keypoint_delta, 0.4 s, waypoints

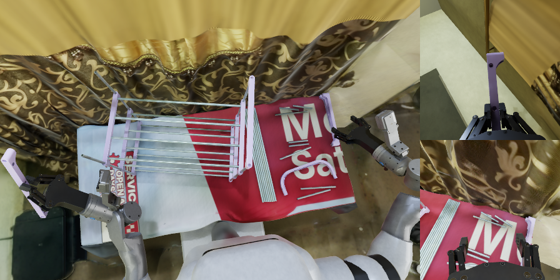R 451 835 241, -40 56 72, 87 -1 50, 72. L -414 590 33, -68 -65 33, -7 51 86, 13. Camera 1136, 0 98 22, 100 0 0

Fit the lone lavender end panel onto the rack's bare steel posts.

L530390610498518515504521548
